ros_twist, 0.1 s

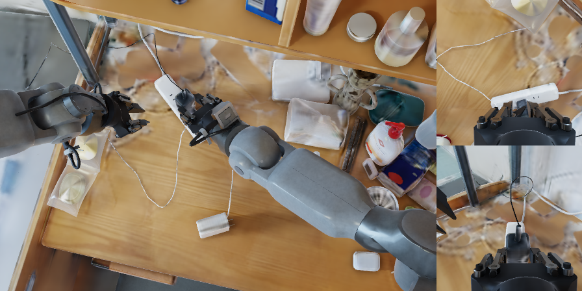R 560 144 64, 44 61 -66, 81 -59 0, 38. L 483 214 128, 33 -32 -89, 80 59 9, 27. Camera 119 -39 1332, 27 7 -96, 24 -97 0

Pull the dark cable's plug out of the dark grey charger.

right_twist: {linear: {x: 0.000, y: 0.000, z: 0.000}, angular: {x: 0.00, y: 0.00, z: 0.00}}
right_gripper: {position: 0.000}
left_twist: {linear: {x: 0.052, y: -0.053, z: 0.052}, angular: {x: -0.46, y: -0.25, z: 0.38}}
left_gripper: {position: 0.027}
